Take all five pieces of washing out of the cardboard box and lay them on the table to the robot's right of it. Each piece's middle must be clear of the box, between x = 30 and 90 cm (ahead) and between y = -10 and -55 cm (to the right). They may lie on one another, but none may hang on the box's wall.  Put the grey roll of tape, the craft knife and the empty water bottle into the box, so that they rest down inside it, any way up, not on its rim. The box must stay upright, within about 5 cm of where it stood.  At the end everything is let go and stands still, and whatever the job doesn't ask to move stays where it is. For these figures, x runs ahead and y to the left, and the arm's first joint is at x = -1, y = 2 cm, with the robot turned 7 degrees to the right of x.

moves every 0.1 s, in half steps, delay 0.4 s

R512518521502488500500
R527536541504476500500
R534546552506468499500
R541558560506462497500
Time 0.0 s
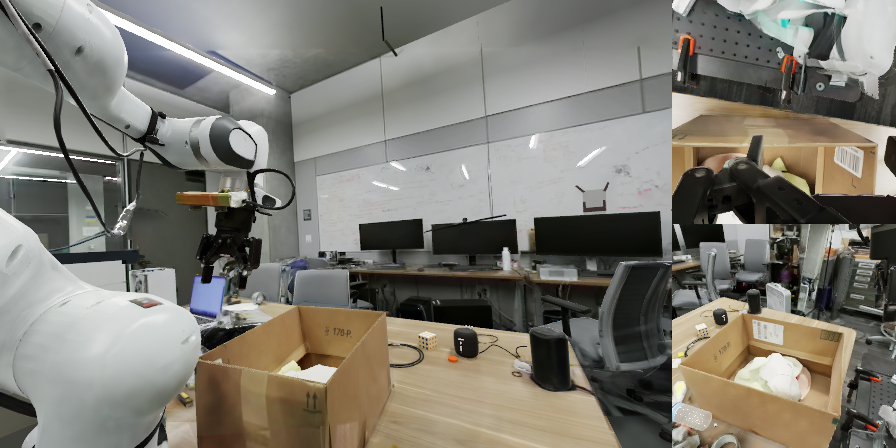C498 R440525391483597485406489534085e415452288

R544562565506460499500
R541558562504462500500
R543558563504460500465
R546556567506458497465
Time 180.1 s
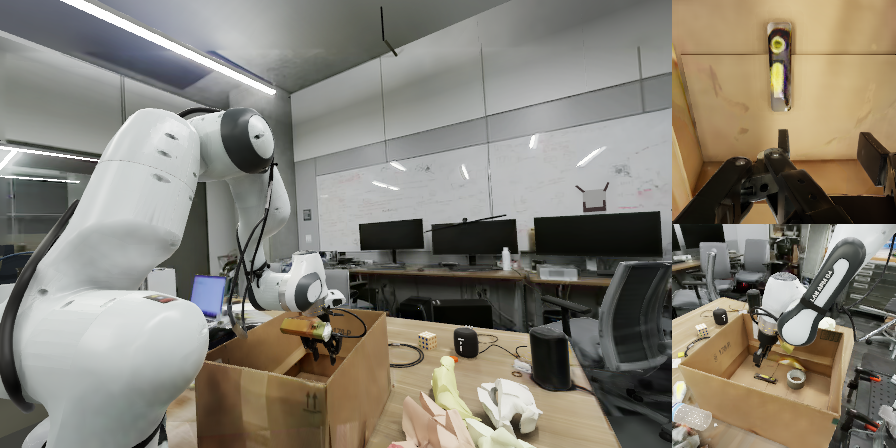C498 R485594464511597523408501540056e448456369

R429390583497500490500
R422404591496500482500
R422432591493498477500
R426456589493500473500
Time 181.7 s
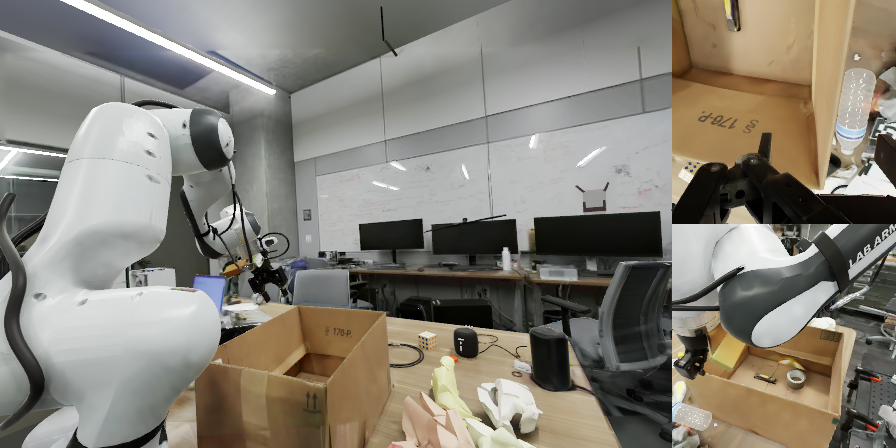C498 R446555493539591514412532535073e429455370

R458578575496500484500
R465568564499498488500
R472580556499498490500
R481590546499500492500
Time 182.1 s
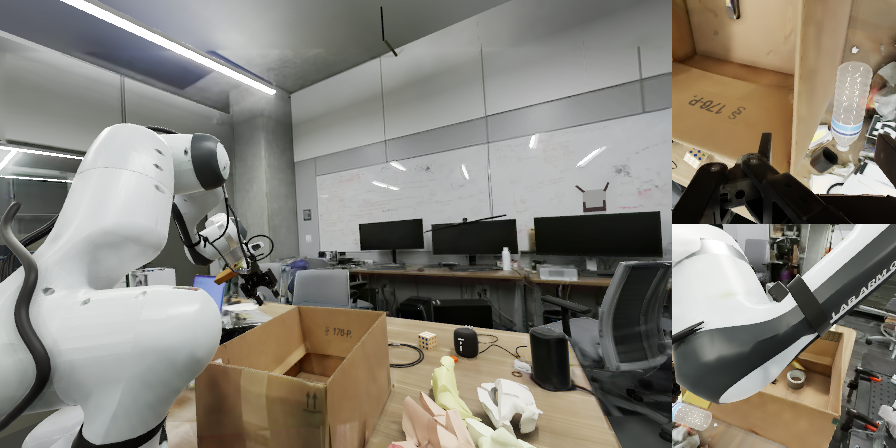C498 R439559500549587512416543534073e423463379

R485602542499500494500
R488584538
R490592535502500496500
R490596533
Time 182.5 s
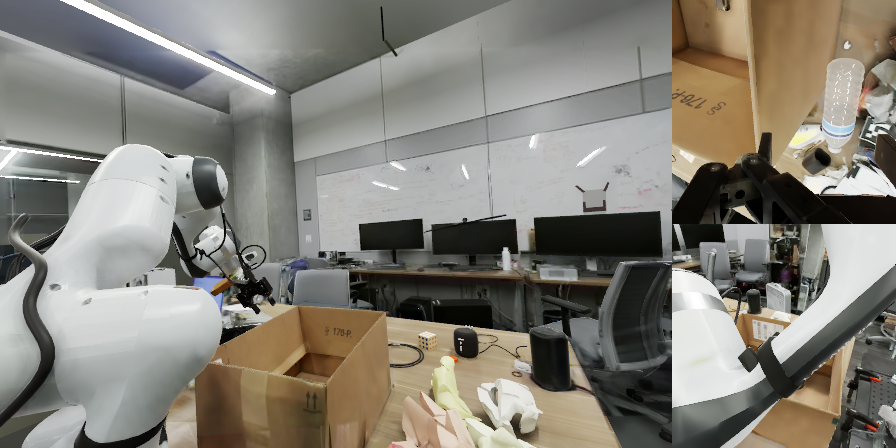C498 R434567506554584511418548533073e419471386

R492608533504498496500
R491594531
R493598531
R498604532504496498500
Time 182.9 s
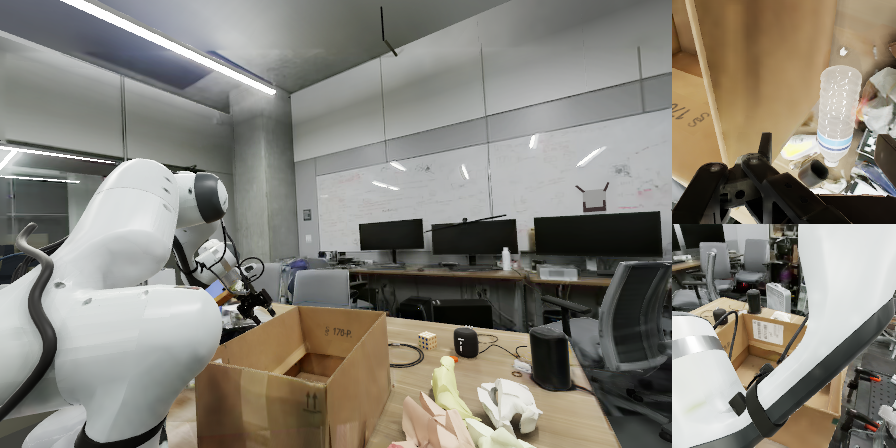C498 R434578507556582509420551533073e417478391

R500606532
R499594530
R505586530
R510574531
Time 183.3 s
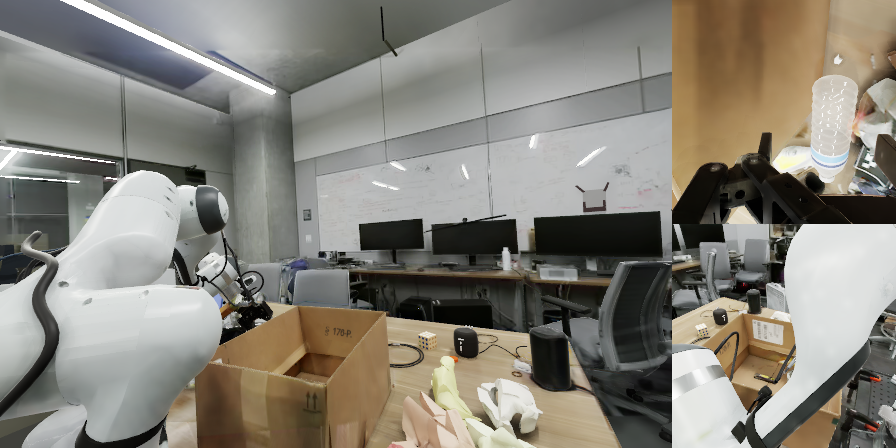C498 R434589508558581508422553533073e416484394

R512566531
R511562529
R509558527
R507554525
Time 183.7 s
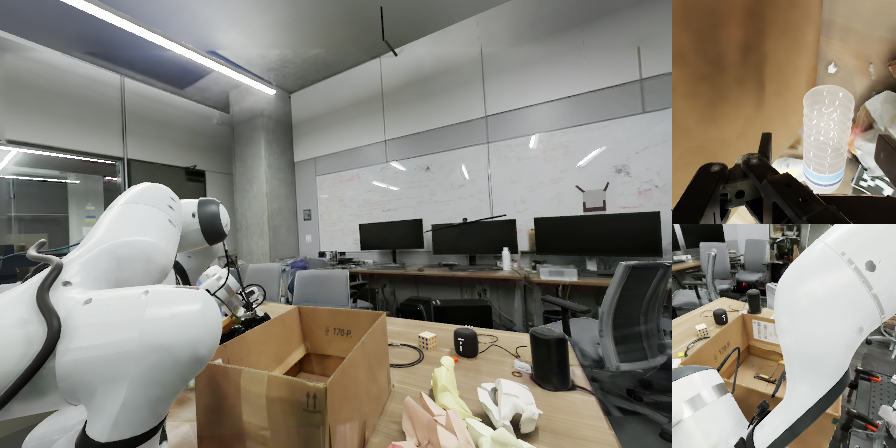C498 R436600509559580509422554533073e416490397

R505552524
R503550524
R503550524
R503550524
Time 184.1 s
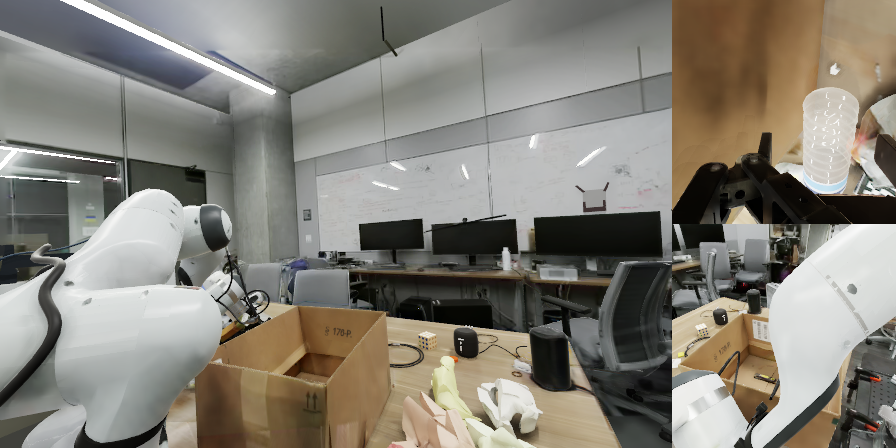C498 R439604510560580509423554533073e416494399

R501544522
R496540521
R494536521
R492532519
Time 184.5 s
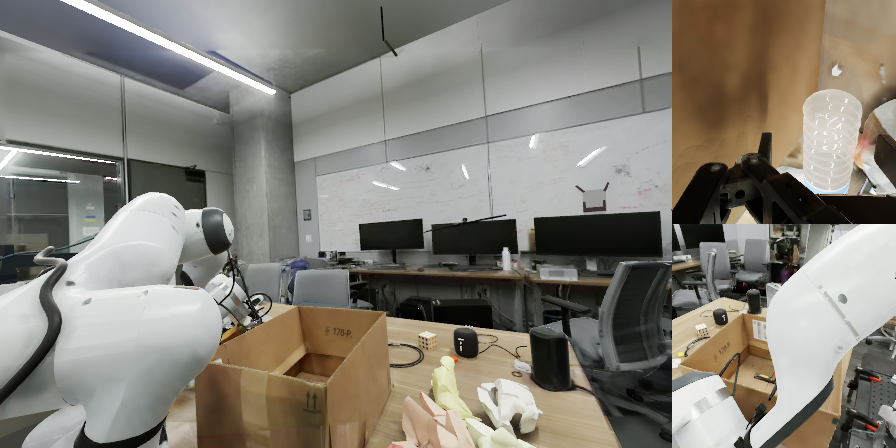C498 R440607510560580509423554533073e417495400

R492532519
R494530515
R495524511
R497514506
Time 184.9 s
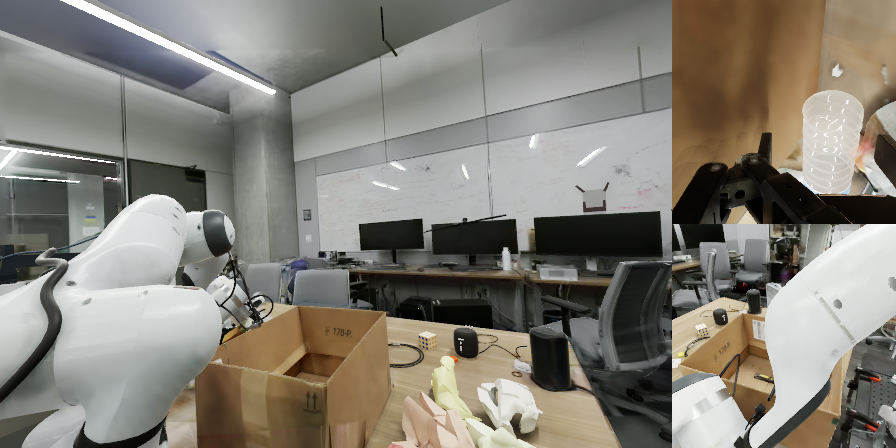C498 R441608511560580509423554533073e417497400

R496502502
R496496500
R498492498
R500494496
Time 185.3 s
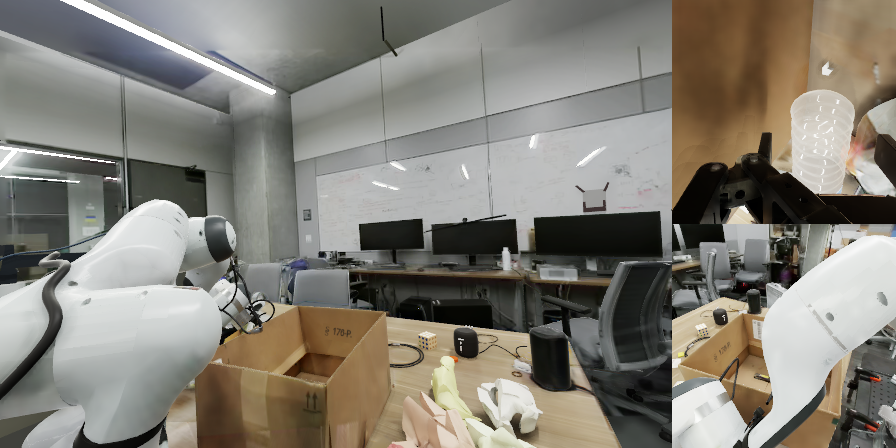C498 R441612512559580511422553533073e417500401

R501496494
R501496494
R501496494
R501496494
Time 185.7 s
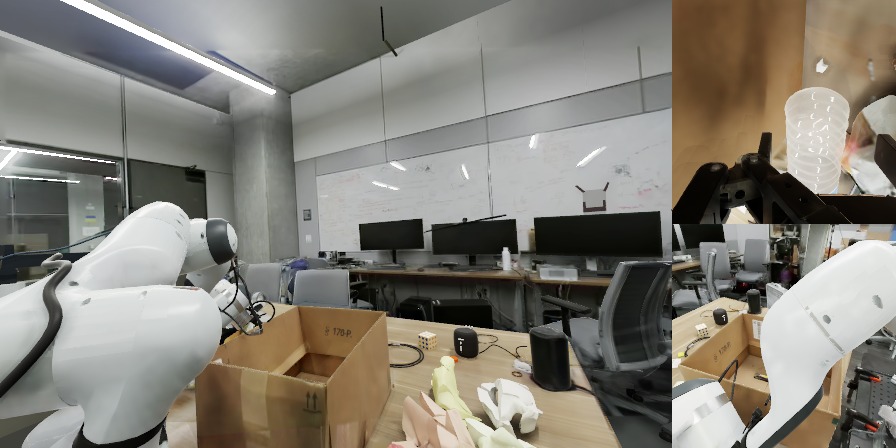C498 R440613514558581511421552533073e418501402

R501496494
R501496494
R513518494500504502500
R526534495502506504500
R532548496505508506500
R526550501505508506500
R521550506505506506500
R513546509504502504500
R513542511
R516538512
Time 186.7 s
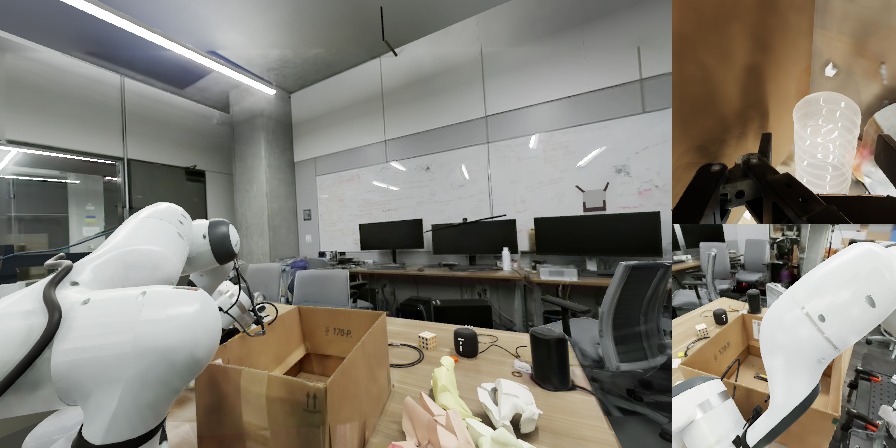C498 R444615513558581510422552535073e419502402

R517536512
R518536514
R520536514
R520536514
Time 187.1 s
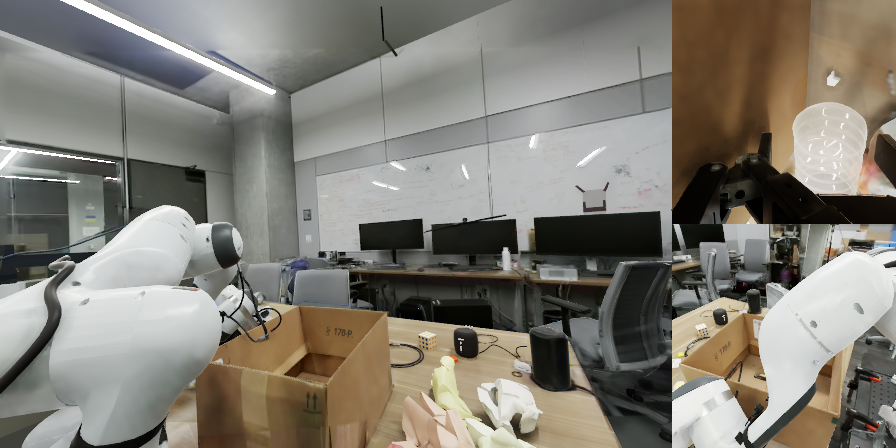C498 R446619512557582510421551535073e420504403

R517530512
R516526512
R513522511
R511518511
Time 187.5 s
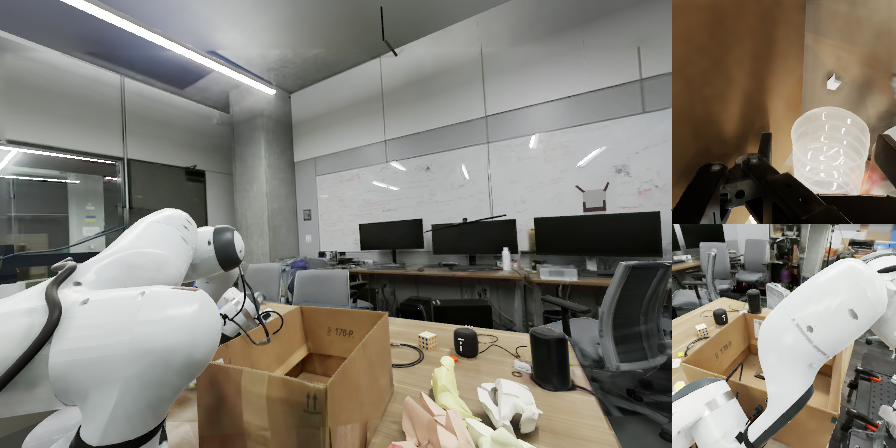C498 R447621513557582510421550535073e421505403

R509518511
R509518511
R509516509
R507512507
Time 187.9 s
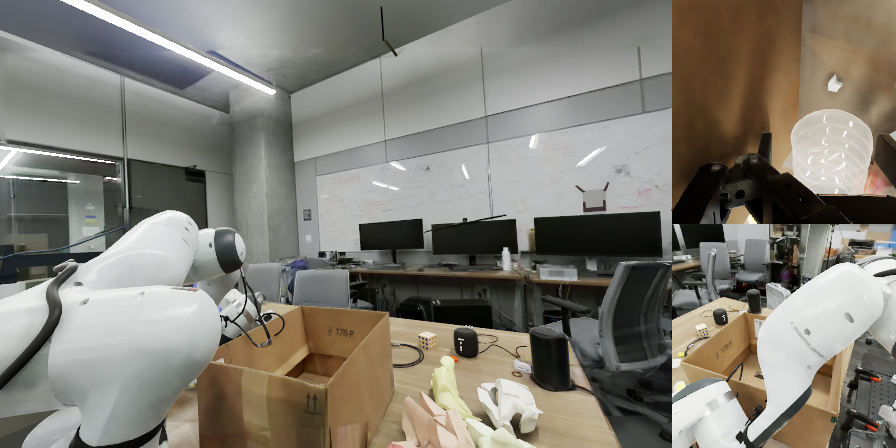C498 R447623513556582510421550536073e421507404

R503506506
hold
hold
R496496500
R496496498
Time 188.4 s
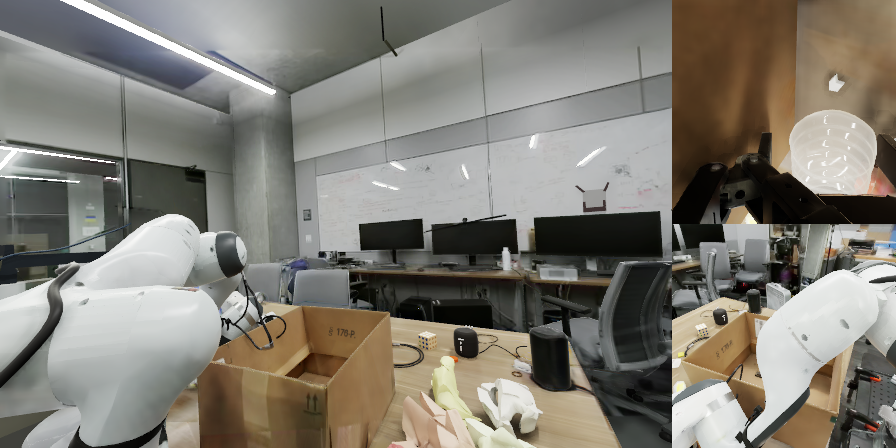C498 R449625514557582511421550536073e422509404

R496496498
R496496498
R496496498
R496496498
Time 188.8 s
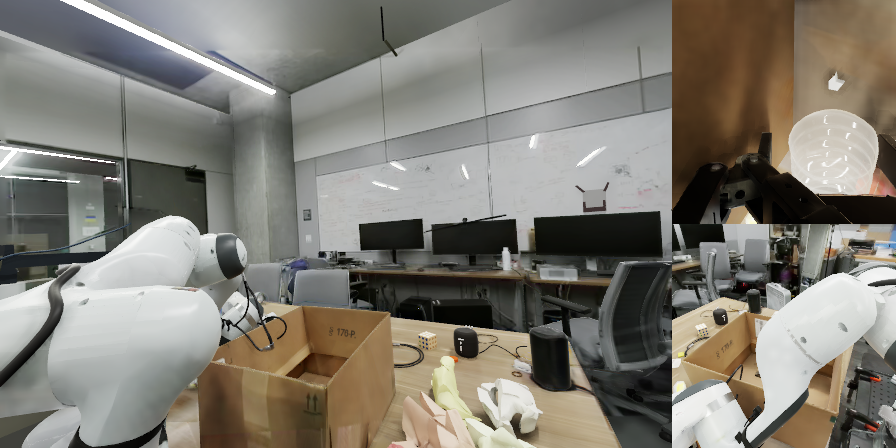C498 R449625514557582511421550537073e422510404

R496496498
R496496498
R498496498
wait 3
R500498498500500500460
R500498498500500500460
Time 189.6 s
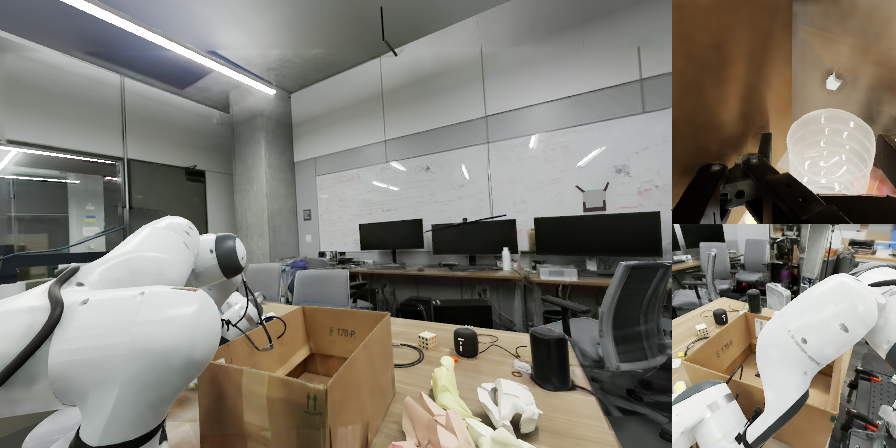C498 R449625514557582511421550537073e421510404

R500498498500500500460
R500500496500500500460
R500500496500500500460
R500500496500500500460
R500500496500500500460
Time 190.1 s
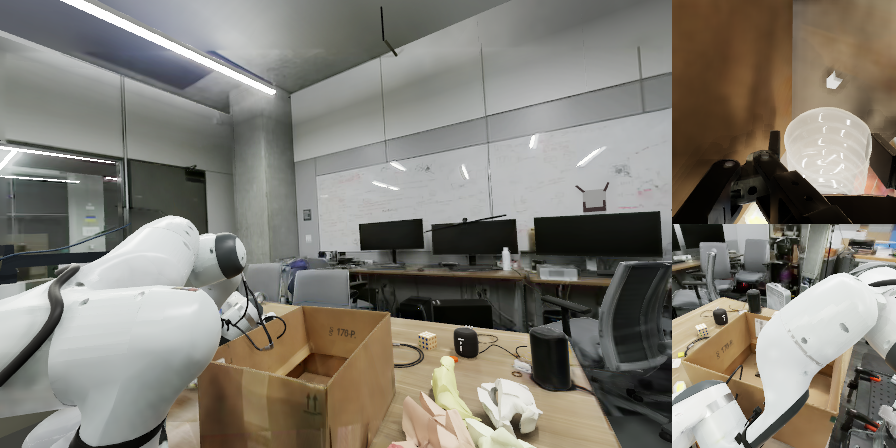C498 R449625514557582511421550537060e421510404

hold
hold
hold
hold
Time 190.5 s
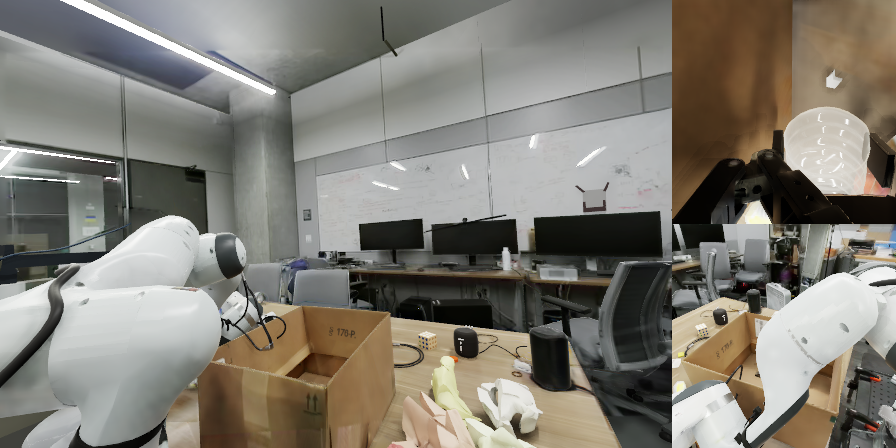C498 R449625514557582511421550537058e421510404

R500454500
R498406504
R491364511501496506490
R485340514501490510490
R479336510499486512490
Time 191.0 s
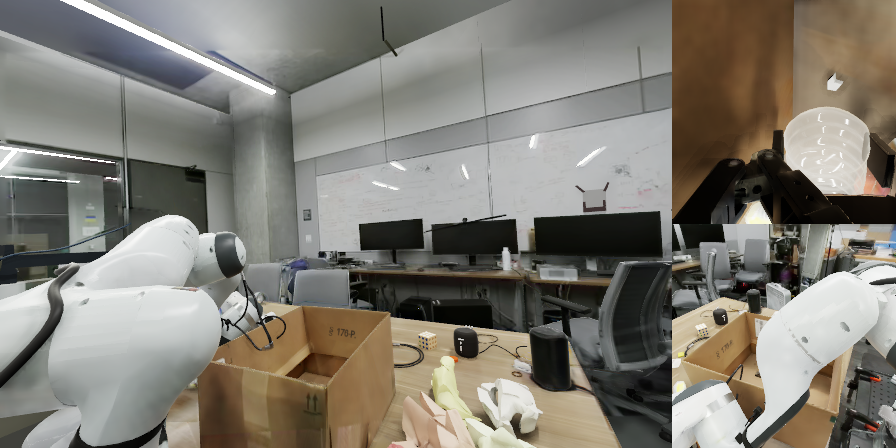C498 R449625514557582511421550537058e421508404

R473342507498484516490
R478396499495488513490
R487446491495494509490
R496488486493496505490
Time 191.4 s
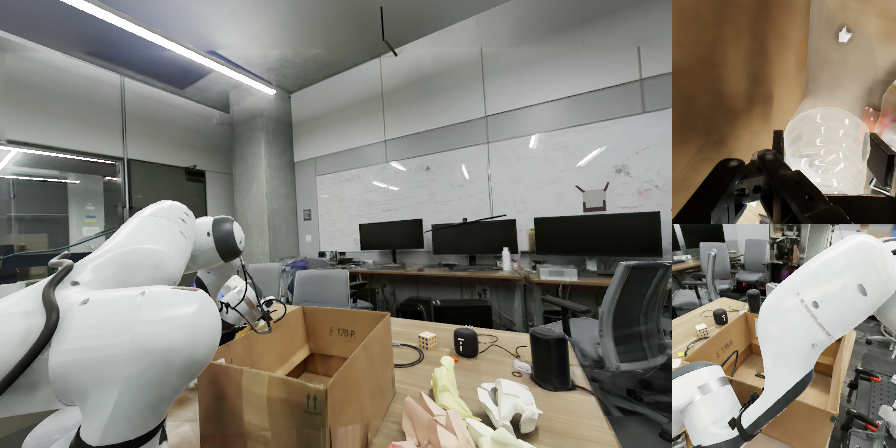C498 R448607518555582516420547537058e422498401

R499510488492498503490
R499514494494498503490
R500508498
hold
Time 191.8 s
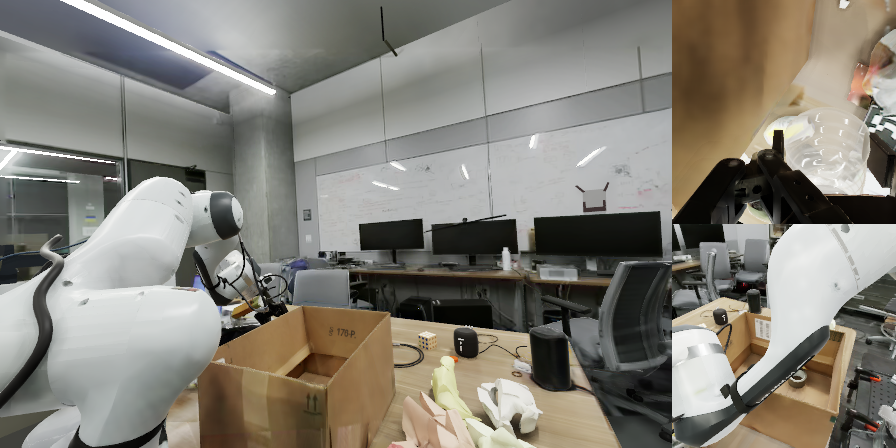C498 R445589520550584520416542533058e423487397

R502500504
R502498504
R501496506
R499496506
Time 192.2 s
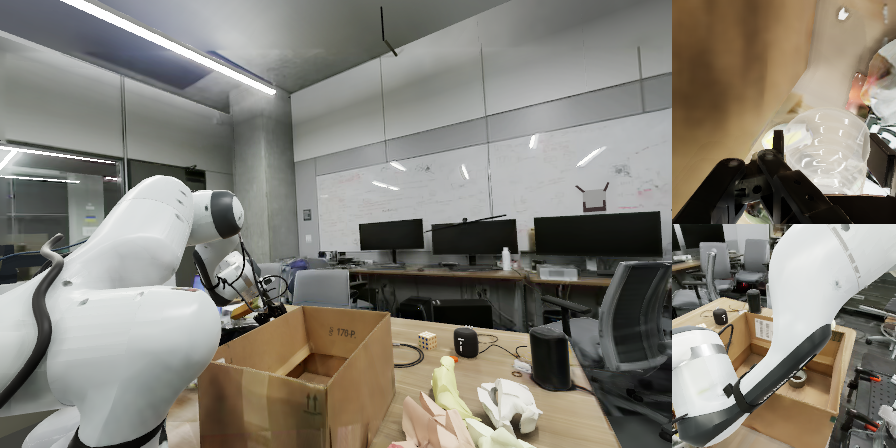C498 R444591518549585518415542532058e424486397

R499496506
R498498504
hold
R500504502
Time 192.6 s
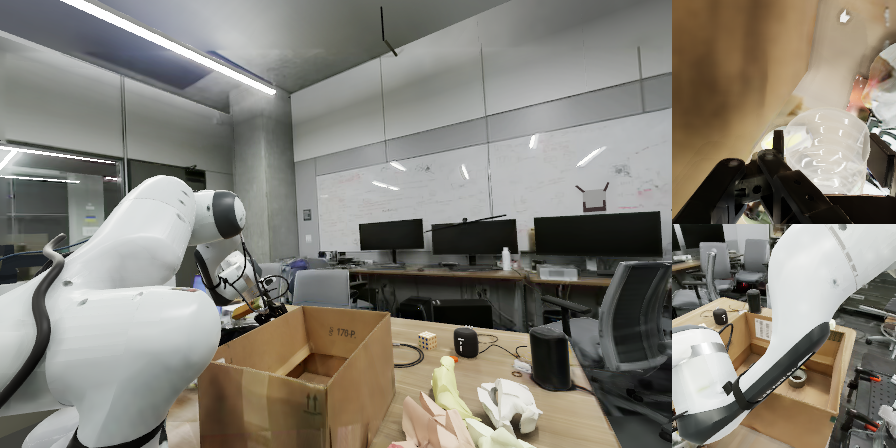C498 R445591518548586518415542531058e425486397

R500504502
R500504502
R496458502
R492412503
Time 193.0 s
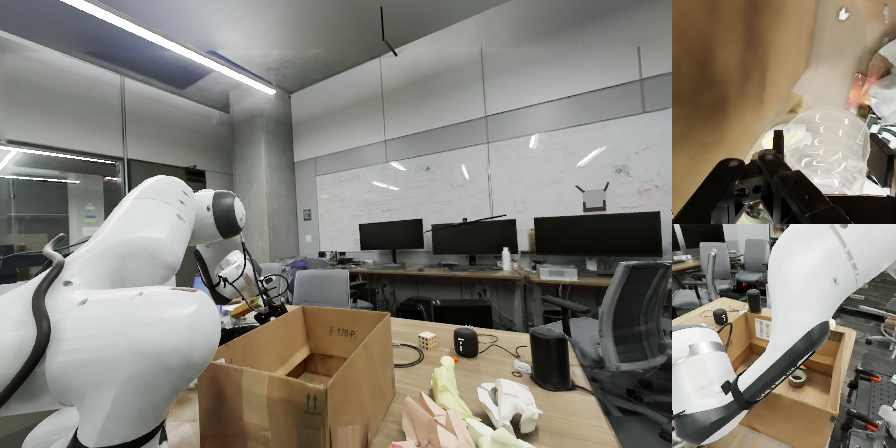C498 R445590519548586518415542531058e424486397

R489368495
R488340483
R497336458
R505342437
R523370403497494506490
R534396375496488515490
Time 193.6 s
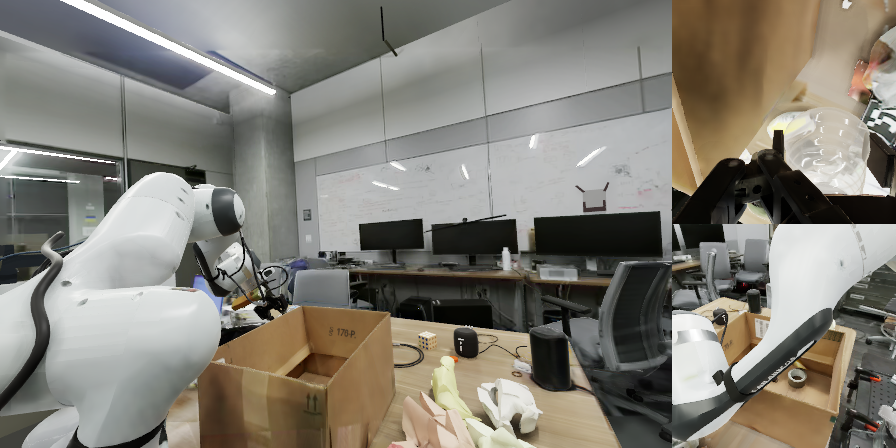C498 R444580520549585518415542531058e425483395

R543432362494484517490
R545456362496484519490
R541474366498482518490
R522490397502486514490
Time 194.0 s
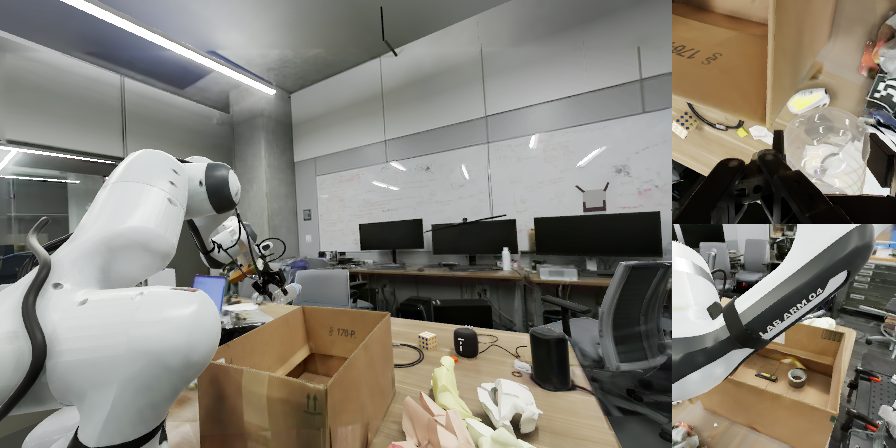C498 R445557516548586519414542531058e426471387

R519498399502486514490
R519502399502486514490
R526502392502484516490
R524498413504488514490
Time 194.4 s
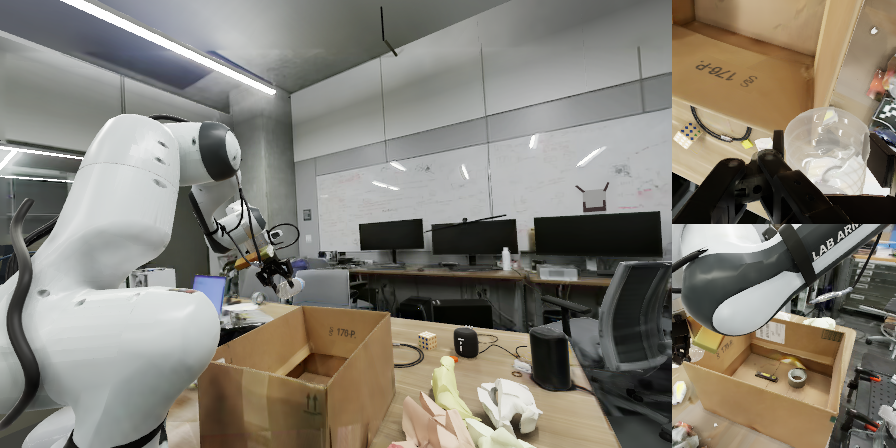C498 R453549501541590518410536524058e431458373

R526500408504488514490
R526502406504486514490
R531508398504486516490
R525506417505488511490
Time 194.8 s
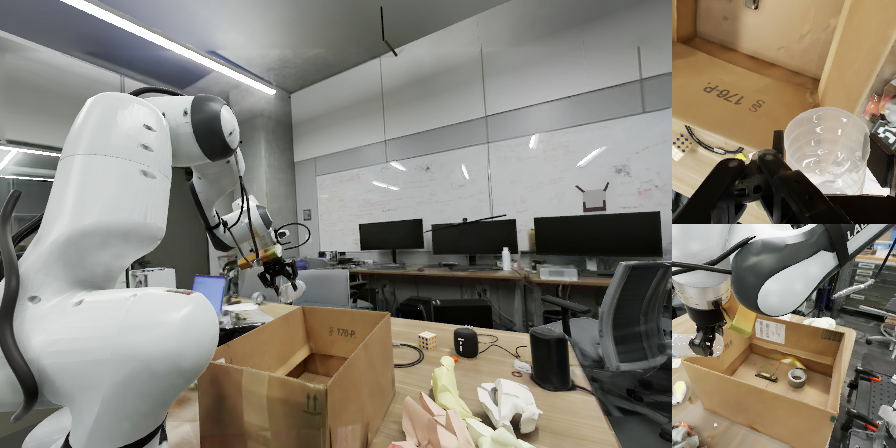C498 R457549490534592519407531518058e435451364

R526512414505488511490
R526520412505488511490
R531530406506486513490
R526522425505490511490
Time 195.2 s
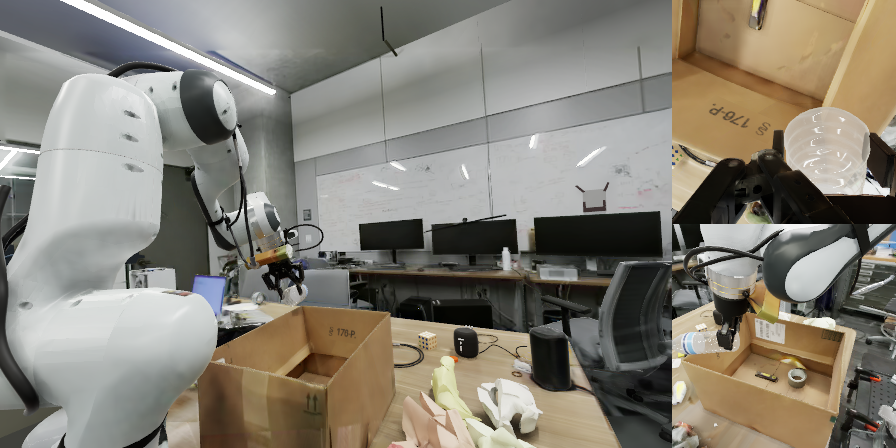C498 R462550479527594519404525512058e437447355

R526532429505492509490
R525542433505492509490
R526556429505492509490
R522544443505494507490
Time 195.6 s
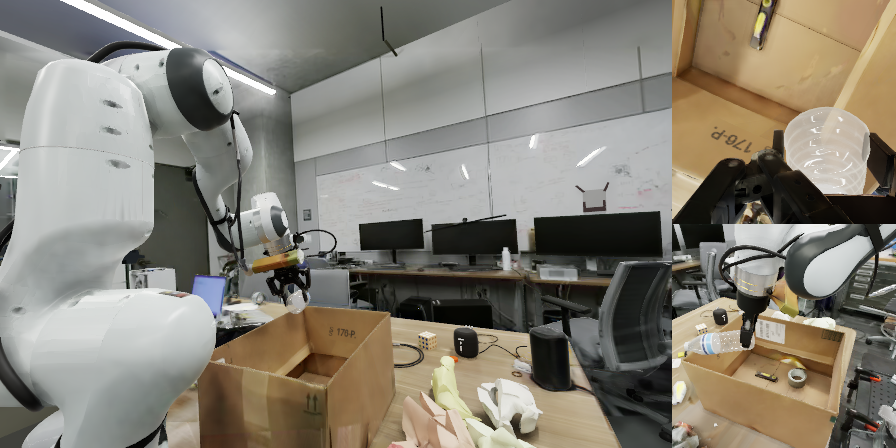C498 R467554469520596520402520506058e439445348

R520552449505494506490
R518560460505494506490
R520574462505494507490
R519562470505496506490
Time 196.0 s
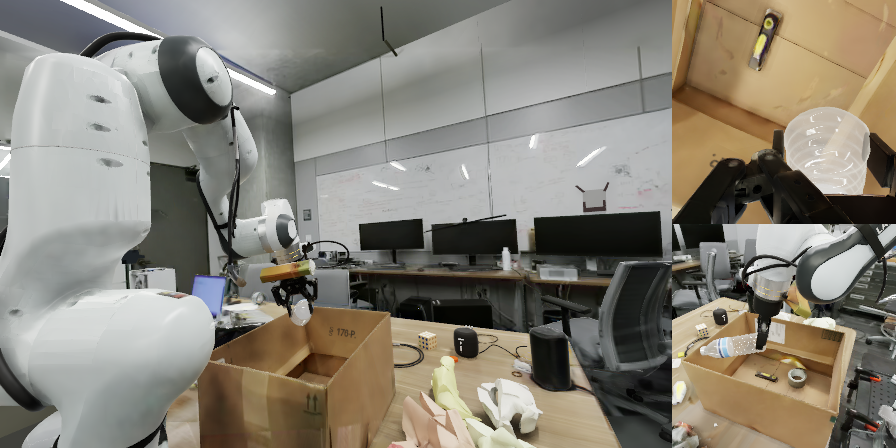C498 R471561461515597520401515502058e440444346

R520570478504496504490
R518576484502496504490
R518588484503496506490
R517570488
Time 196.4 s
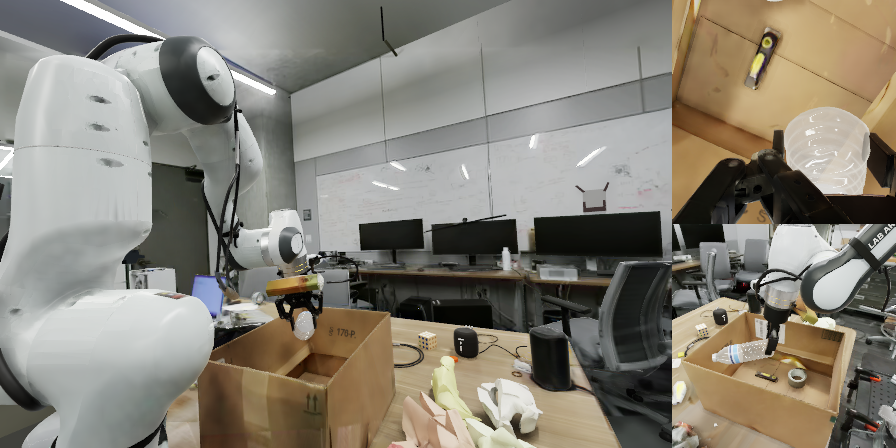C498 R474570455510598520401511499058e441445347

R519576488502496502490
R519578488502496502490
R519586488502494504490
R517568492
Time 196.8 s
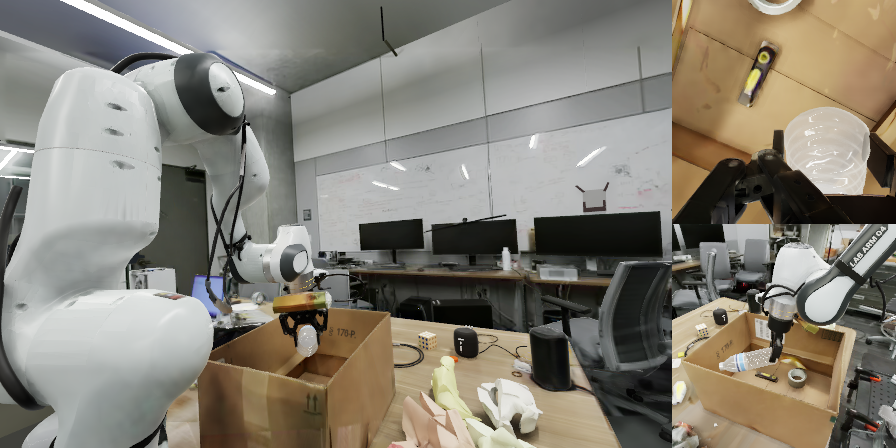C498 R475581453506598519400507496058e442447353

R517572494504498502490
R518576500504498502490
R516582502
R517570504
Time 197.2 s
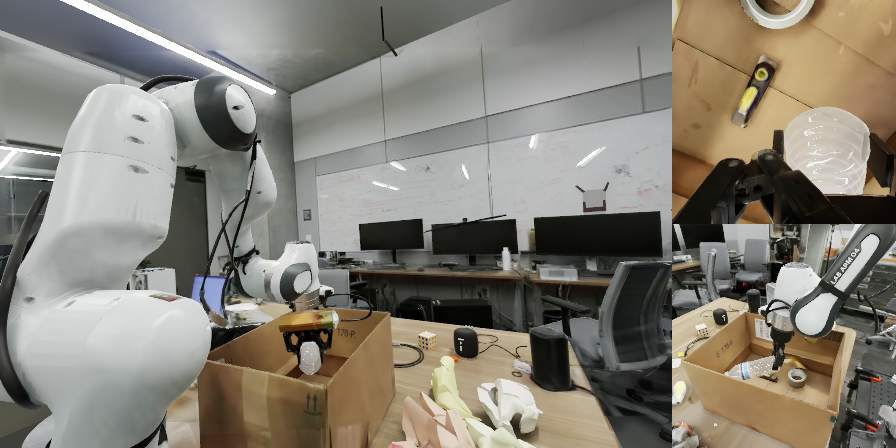C498 R477592450503598518400504493058e445451361

R515564506
R513554507
R511546509
R511538507
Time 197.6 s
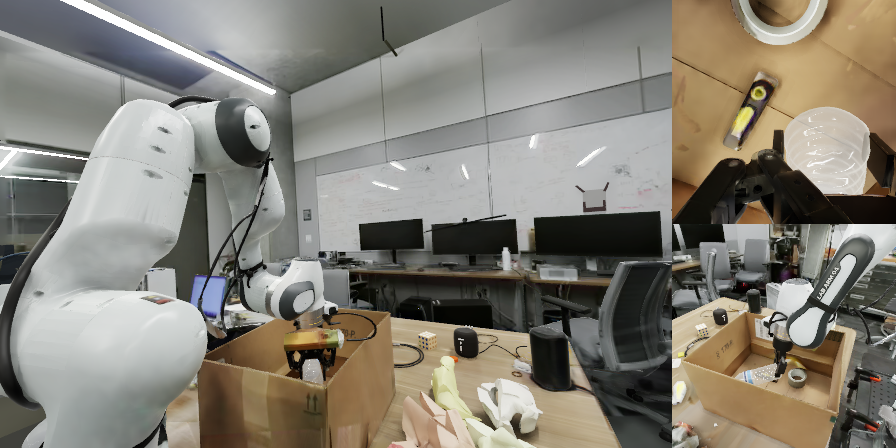C498 R478604449500598517400502492058e449455368

R511532507
R511526507
R513520505
R513518505
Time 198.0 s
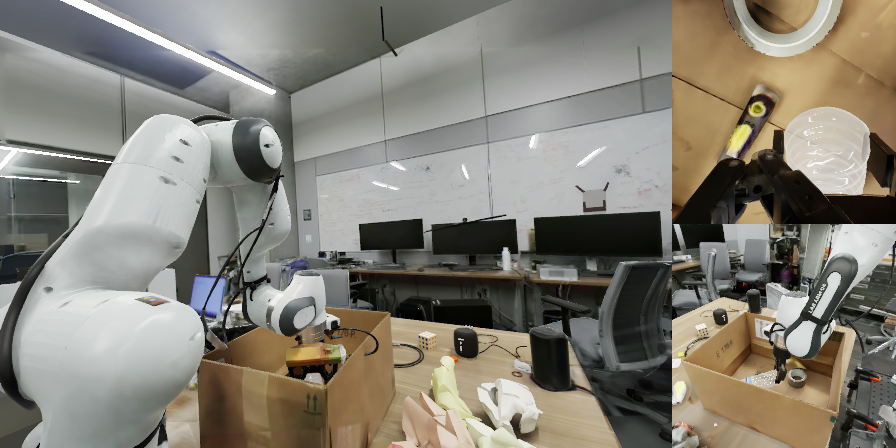C498 R478612449500599517400501491058e452460373

R513516505
R510518503
R510512503
R510506503
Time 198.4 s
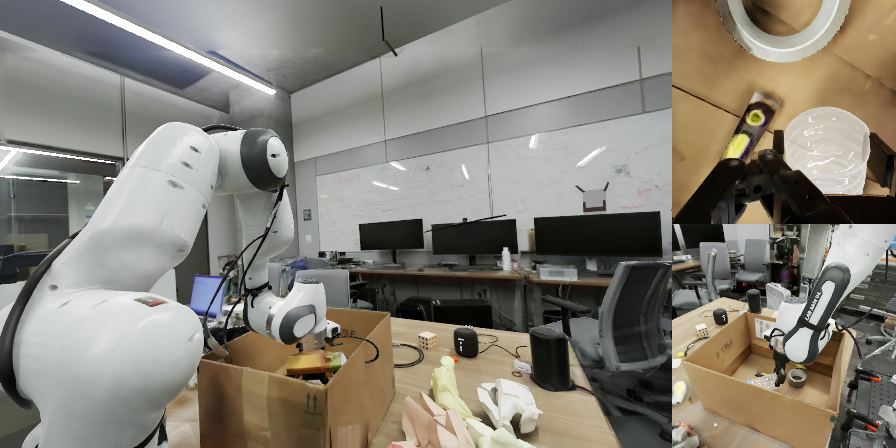C498 R478617449500599517400501491058e454463376

R510500503
R510498503
R508498501
R504500500
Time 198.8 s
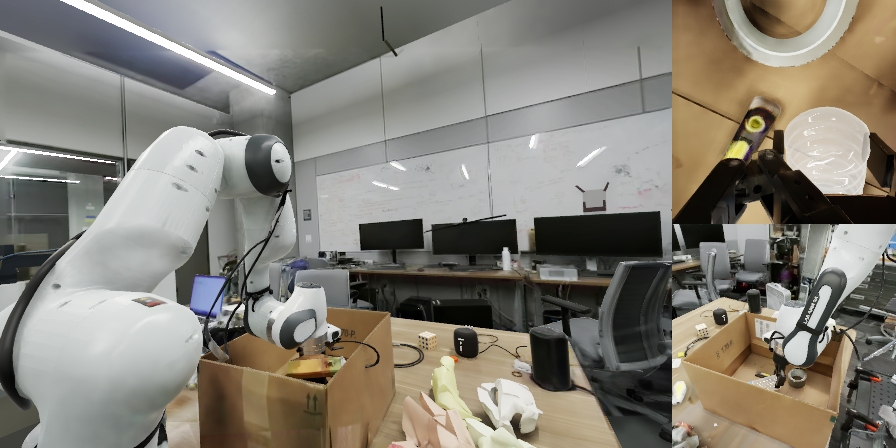C498 R478619449500599517400501491058e455465378

hold
hold
R498498496
R498498496
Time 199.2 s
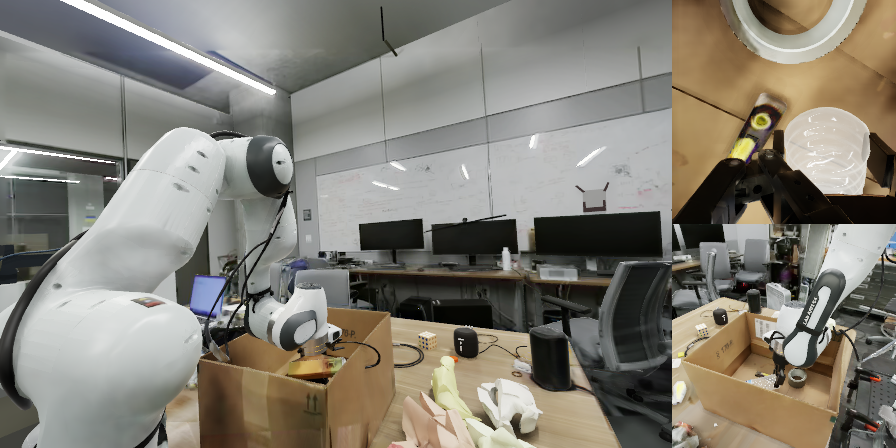C498 R480619450501598519400503492058e456465378

R498498496
R498498496
R500498496
R500498496
hold
R500494498500498500520
R500492498500498500520
R500492498500500500520
R500492498500500500515
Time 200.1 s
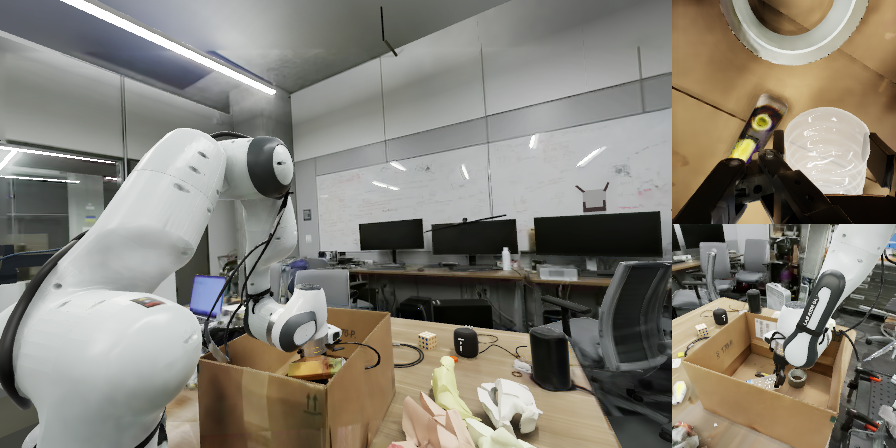C498 R480620450501598519400503492058e456466378

R500492498498500500507
R500494498
R500494498
R500494498
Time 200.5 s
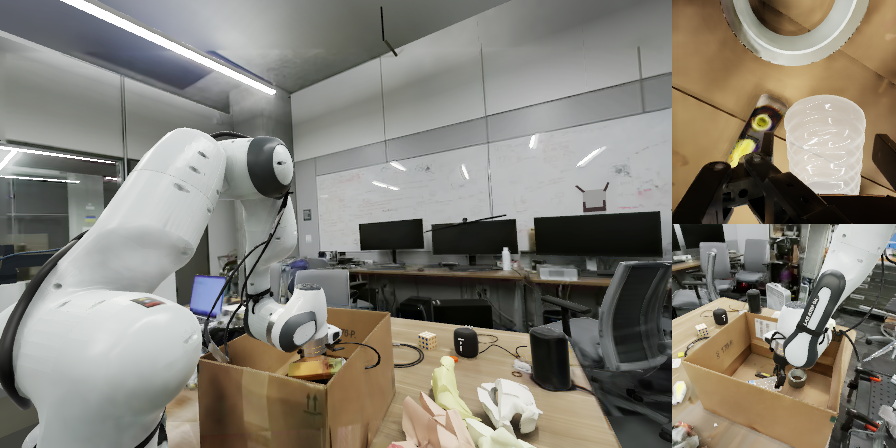C498 R480620449501598519400503492074e456466378

R498496496
R498498496
R498500496
hold
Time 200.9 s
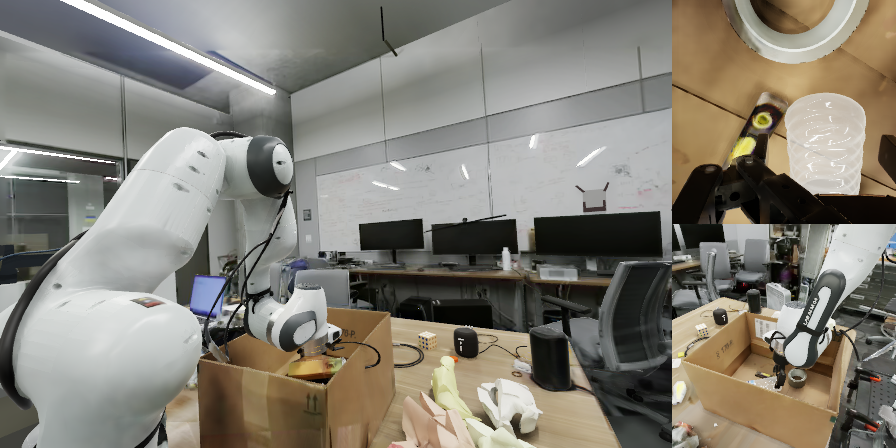C498 R480619450502598520400503492078e456465378

hold
hold
hold
hold
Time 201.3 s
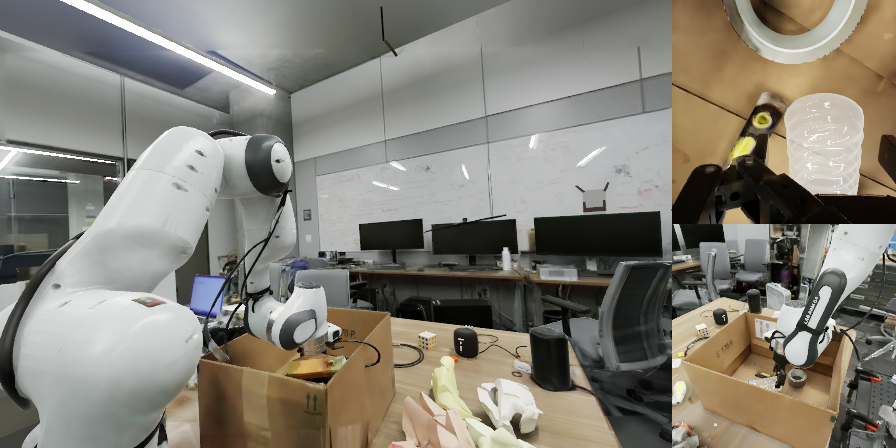C498 R480619449501598519400503491078e455465378

R499452494
R499404488
R499358488
R496328486
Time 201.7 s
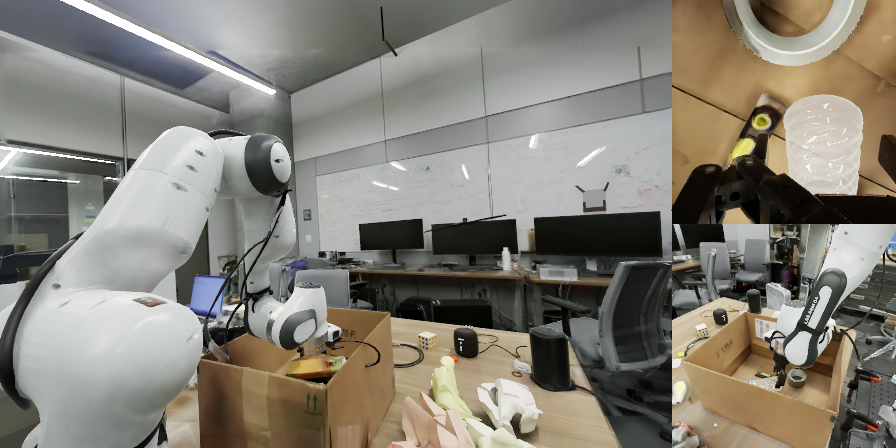C498 R480619449501598518400503491078e455464377

R492318487
R493320489
R493328491
R494334497
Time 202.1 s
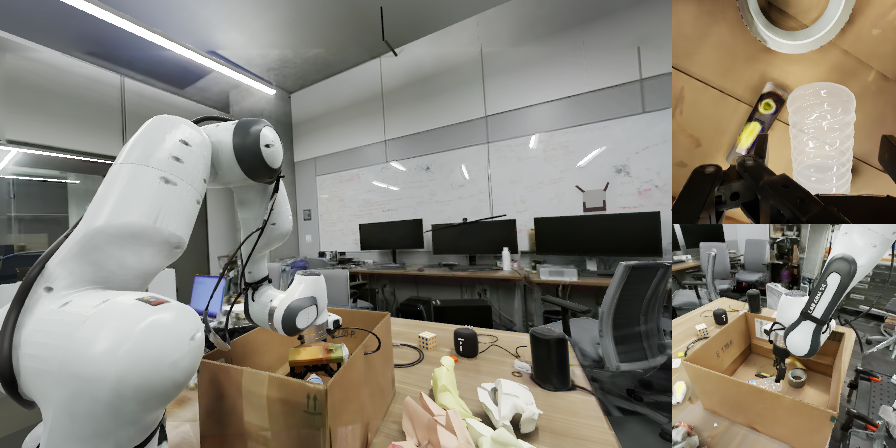C498 R481608449501598518400503492078e451459371

R496336500
R499338506
R501384510
R503432512
